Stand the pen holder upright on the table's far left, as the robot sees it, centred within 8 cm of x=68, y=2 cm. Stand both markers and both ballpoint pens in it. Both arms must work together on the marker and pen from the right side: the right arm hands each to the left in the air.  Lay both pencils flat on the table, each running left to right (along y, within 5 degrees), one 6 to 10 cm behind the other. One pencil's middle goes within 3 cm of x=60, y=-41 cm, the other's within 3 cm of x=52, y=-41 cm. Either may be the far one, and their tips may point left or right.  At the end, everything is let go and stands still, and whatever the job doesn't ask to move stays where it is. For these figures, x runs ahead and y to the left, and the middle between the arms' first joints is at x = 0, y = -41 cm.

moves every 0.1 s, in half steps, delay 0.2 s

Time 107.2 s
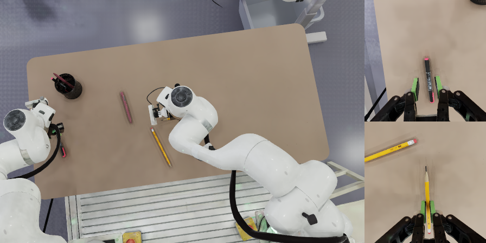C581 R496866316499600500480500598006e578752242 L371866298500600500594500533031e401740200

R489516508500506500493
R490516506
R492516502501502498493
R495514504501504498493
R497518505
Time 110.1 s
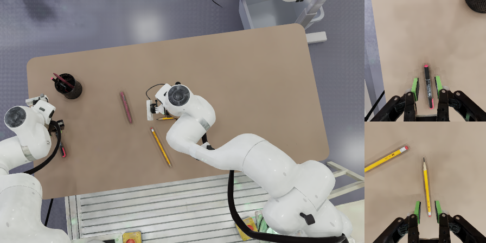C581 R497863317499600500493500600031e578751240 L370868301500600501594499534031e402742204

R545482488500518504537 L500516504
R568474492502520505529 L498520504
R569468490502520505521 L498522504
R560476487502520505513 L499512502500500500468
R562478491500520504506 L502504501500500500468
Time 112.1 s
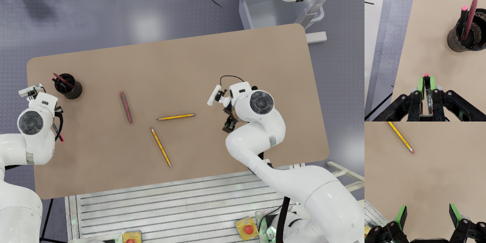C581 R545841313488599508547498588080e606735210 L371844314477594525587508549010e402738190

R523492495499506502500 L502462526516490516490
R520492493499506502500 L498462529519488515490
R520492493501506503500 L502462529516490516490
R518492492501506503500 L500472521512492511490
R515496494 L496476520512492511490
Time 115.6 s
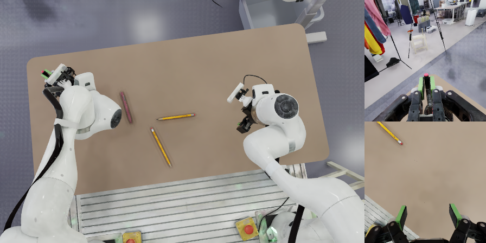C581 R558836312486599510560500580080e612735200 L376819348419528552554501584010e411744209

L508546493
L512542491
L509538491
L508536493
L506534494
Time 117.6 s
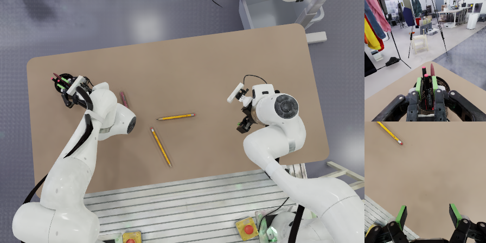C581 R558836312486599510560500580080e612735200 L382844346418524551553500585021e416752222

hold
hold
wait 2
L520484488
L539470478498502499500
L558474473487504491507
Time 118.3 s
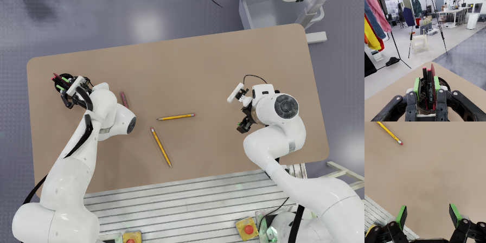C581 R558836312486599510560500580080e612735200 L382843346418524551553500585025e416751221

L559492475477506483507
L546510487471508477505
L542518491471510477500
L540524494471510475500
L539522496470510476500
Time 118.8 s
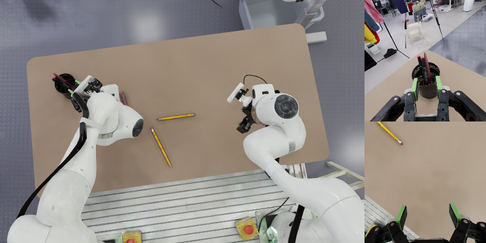C581 R558836312486599510560500580080e612735200 L396840341425542551559507580032e416746213

L535520499470510476500
L535524499471510477500
L535524499471510475500
L535524499471510475500
L534522500470510476500
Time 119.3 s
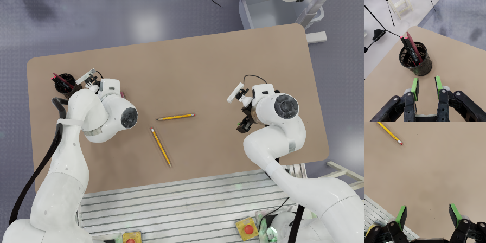C581 R558836312486599510560500580080e612735200 L406846339442570543569514571032e413745212

L535524499470512476500
L539524499470512476500
L535522499470510476500
L537522500470510476500
L538522501471510475500
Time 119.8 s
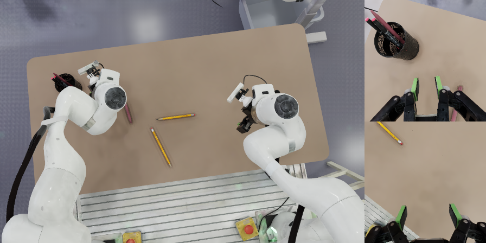C581 R558836312486599510560500580080e612735200 L415852338463589526579515559032e412747215

L536520501471510475500
L537520500470510476500
L538520501470510476500
L539520499470512476500
L534520500472510476500
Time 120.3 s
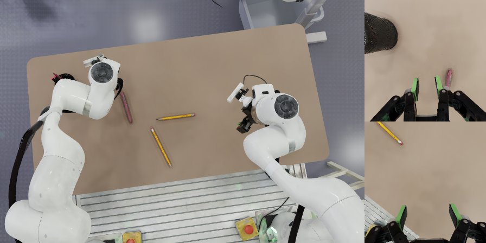C581 R558836312486599510560500580080e612735200 L424858337485599503587512547032e410754225

L533516502475508479500
L521508503486504488500
L520506502488504489500
L520506497486506488500
L516508500487504491500
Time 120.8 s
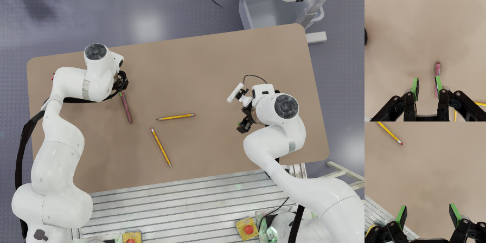C581 R558836312486599510560500580080e612735200 L431862337500599483592506538032e409764235

L513508505490502492500
L516504500491504491500
L516506500490504490500
L509506500494502494500
L509504500494502494500
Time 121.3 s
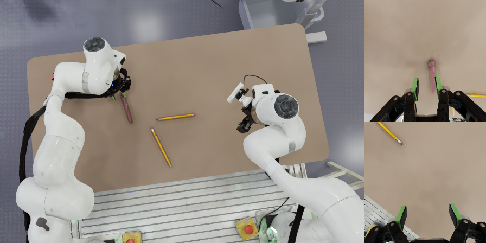C581 R558836312486599510560500580080e612735200 L435865336507596473594502534032e408770240

L512502500492502493500
L512504502490502492500
L507504504496500495500
L504498502
L503496499
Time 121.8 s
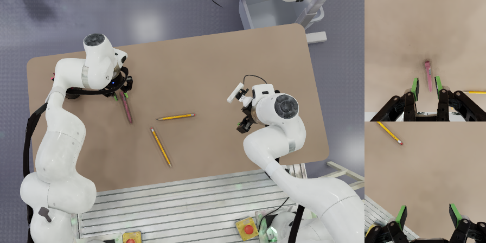C581 R558836312486599510560500580080e612735200 L437866336510594468595501532032e408775243

hold
hold
hold
hold
hold
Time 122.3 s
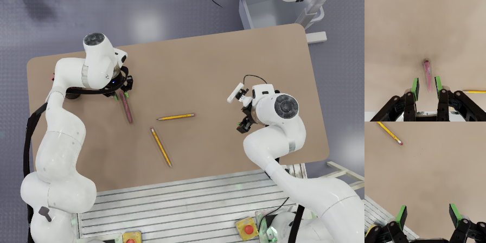C581 R558836312486599510560500580080e612735200 L437866336511594467595500533032e408775244

L502512501
L502524501
L502528501
L502524501500502500500
L499518502
L499518502
L499512502502502501468
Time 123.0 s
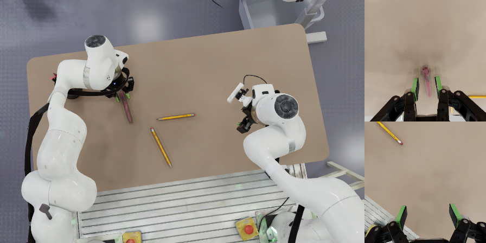C581 R558836312486599510560500580080e612735200 L438871336512594467595500532032e408777245

L497504501502502501468
L498500499501500503471
L496500498499500502480
L486464501507496508490
L474428506516492513491
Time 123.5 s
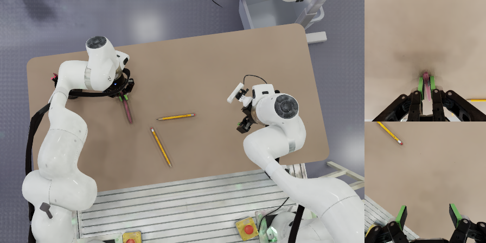C581 R558836312486599510560500580080e612735200 L438873337511594468595500532009e408776244

L462396507523488520491
L456400505527486522491
L449420511529486523491
L444430510529486523491
L440436510528484524491
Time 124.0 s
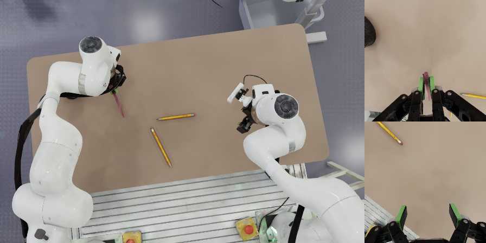C581 R558836312486599510560500580080e612735200 L430852340500599486591506542009e409762234

L441440511528484524491
L441442511526486523491
L440442513527486522491
L443448512525486521491
L451454510523488520491
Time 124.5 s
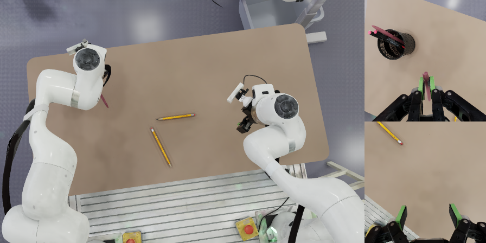C581 R558836312486599510560500580080e612735200 L414834344479597510582512557009e410750220

L476476503512494511491
L494494499
hold
hold
hold
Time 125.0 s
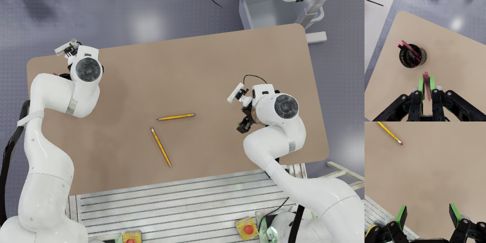C581 R558836312486599510560500580080e612735200 L406827345468593520576512563009e410746214

hold
L483484507509494505491
L465468510518490512491
L450456509523488520491
L449458506525486521491
L446468511527486522491
L444478510529486523491
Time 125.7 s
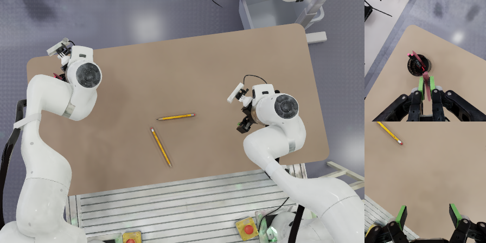C581 R558836312486599510560500580080e612735200 L398820348458586529570510571009e410745211

L447494510529486523491
L450500509526486523491
L451512510527486522491
L453516511527486522491
L476538503517492514491
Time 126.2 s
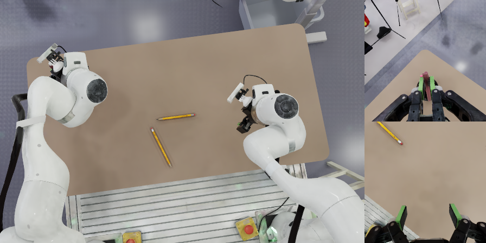C581 R558836312486599510560500580080e612735200 L384816351437566541558504581009e409744209

L497552496508496507491
L510554494
L507548495
L509542496
L509538496
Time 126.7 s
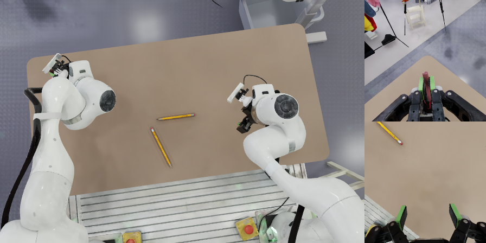C581 R558836312486599510560500580080e612735200 L380827351430556543553501585009e410746213

L507534495
L505532496
L504518497
L503514499
L504516497
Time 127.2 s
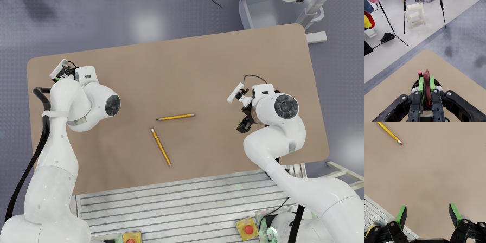C581 R558836312486599510560500580080e612735200 L382837349430556544553501585009e411747216

L504518497
L503514499
L503510499
L503514499
L503516499
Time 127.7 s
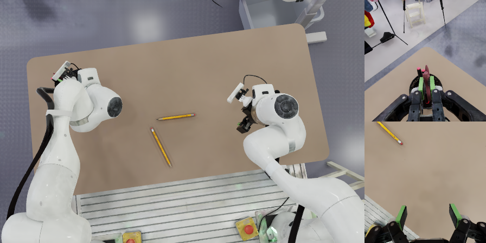C581 R558836312486599510560500580080e612735200 L383840349430556544553500585009e412748217

L503512499
L501508498
L501506498502500501516
L500502500502500501516
L500502500500500500515
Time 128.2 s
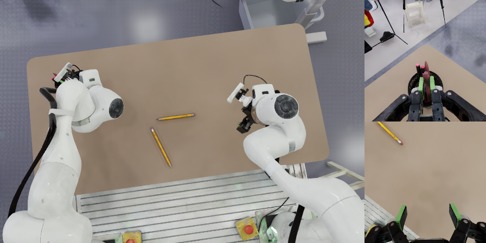C581 R558836312486599510560500580080e612735200 L384843348430556544553500585009e412749218

L500500500500500500507
hold
hold
L520484488
L538470477
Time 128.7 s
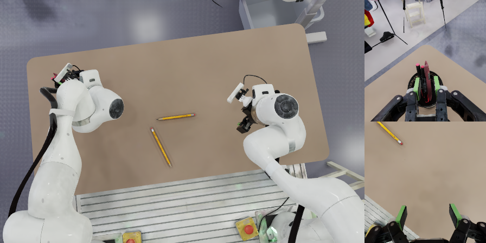C581 R558836312486599510560500580080e612735200 L384844348430556544553500585024e412748217

L552468463496502498507
L553482458494504494507
L550500459491506491505
L554506459489506492500
L554512459488506489500
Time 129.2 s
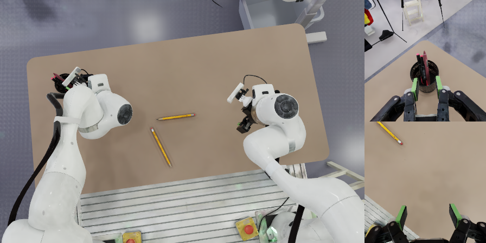C581 R558836312486599510560500580080e612735200 L395838342432559544555501583032e413745211

L553516461488508489500
L552518460486508488500
L552520460486508488500
L553518461486508488500
L552518460486508488500
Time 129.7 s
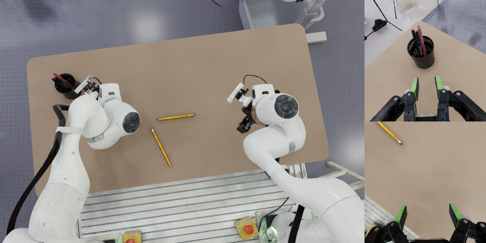C581 R558836312486599510560500580080e612735200 L411843331443571541562505578032e414742204

L553518458486508488500
L553518461487510486500
L552520460487510486500
L550520459486508488500
L554518459486508488500
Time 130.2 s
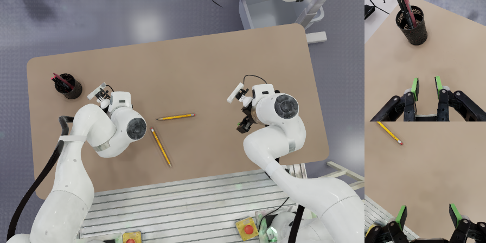C581 R558836312486599510560500580080e612735200 L424847322454581536568506573032e414740200

L556518460486510488500
L551518462486510488500
L549518461486508488500
L553518461487508486500
L554518459487508486500
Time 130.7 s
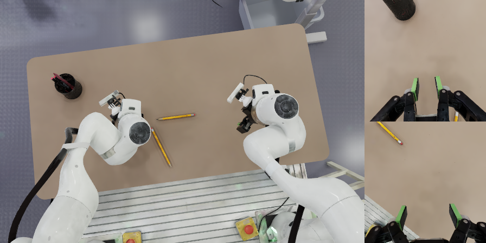C581 R558836312486599510560500580080e612735200 L438853312466590529575507566032e415740197

L553518458486510488500
L553518461486510488500
L553518461486508488500
L552520463486508488500
L551518464486508488500
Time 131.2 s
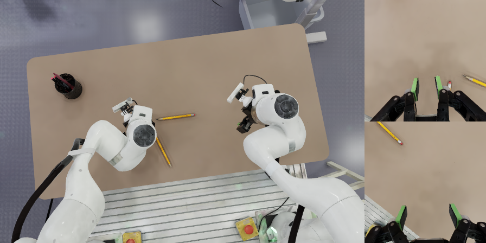C581 R558836312486599510560500580080e612735200 L453857302479596520581506559032e416739196

L548516467488508489500
L541514470490506490500
L539516471491506491500
L535514474491506491500
L531512476492506493500
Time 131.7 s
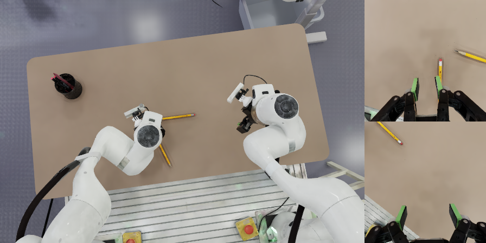C581 R558836312486599510560500580080e612735200 L465862293490599510585503553032e418740197

L528510481492504493500
L526510482494504494500
L514506492
L512504491496502498500
L516504488496502495500
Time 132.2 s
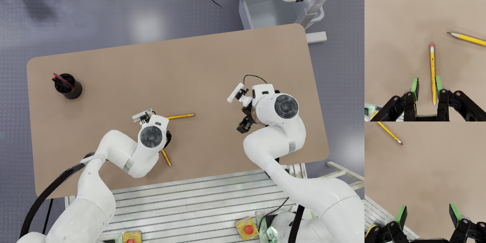C581 R558836312486599510560500580080e612735200 L472864288496600505587502549032e419740198

L515504490
L510504494
L510506494498502499500
L512506491
L511504492496502498500
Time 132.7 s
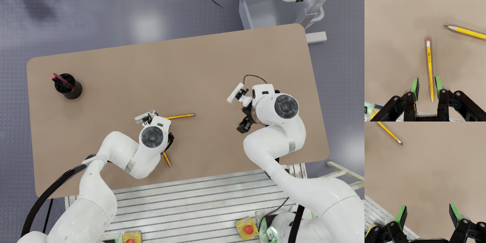C581 R558836312486599510560500580080e612735200 L475865286498600502588501547032e420740198

L511502492496502495500
L510504494
L504502497
hold
hold
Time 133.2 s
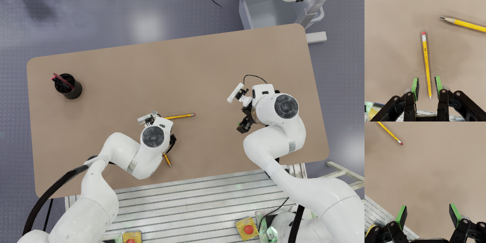C581 R558836312486599510560500580080e612735200 L478866285500600500589500546032e420741199

hold
L500512500
L502524501
L502530501
L502526501
L500520500
L500520500502502501500
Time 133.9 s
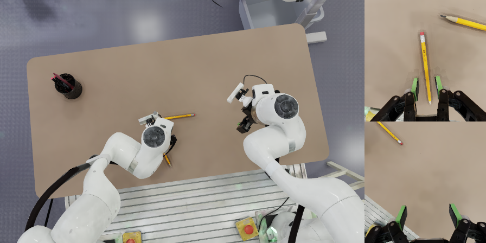C581 R558836312486599510560500580080e612735200 L478871285500600500589500546032e421742202

L500514500502502501468
L500504500500500500468
L500498500500500500471
L500500500500500500481
L499478502499500502490
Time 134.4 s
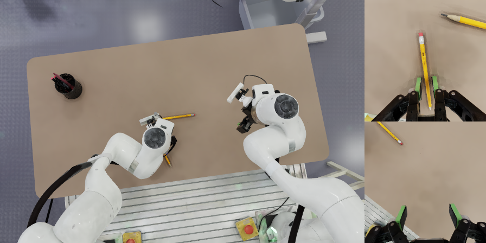C581 R558836312486599510560500580080e612735200 L478874285500600500589500545014e422742203

L500456504499500502493
L503444515500500500493
L506452522498500499493
L503482515
L502496505
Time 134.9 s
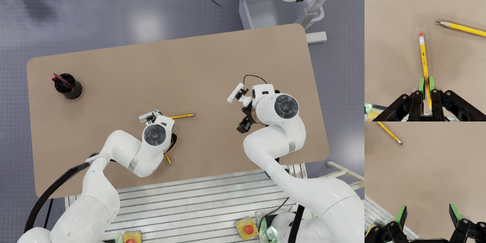C581 R558836312486599510560500580080e612735200 L479865287500600501589500546006e421741200

L501504498
hold
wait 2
L503500515500490500493
L506500531500480500493
L512502550500470500493
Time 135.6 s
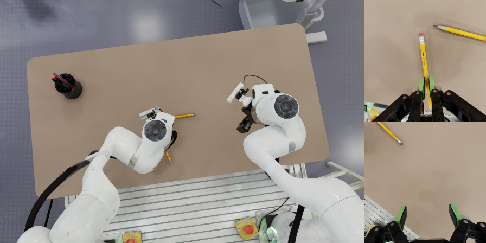C581 R558836312486599510560500580080e612735200 L479864289500600500588500547006e421742202

L513504555501464503493
L512502557501464503493
L513500555499464502493
L511500554499464502493
L511500554499464502493
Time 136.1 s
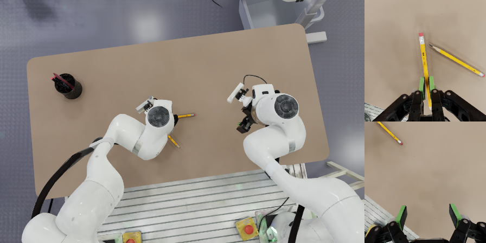C581 R558836312486599510560500580080e612735200 L482864302500600500570500571006e424746210

L514500553500464500493
L511500554500464500493
L511502554499464502493
L514502553499462502493
L514502553499464502493
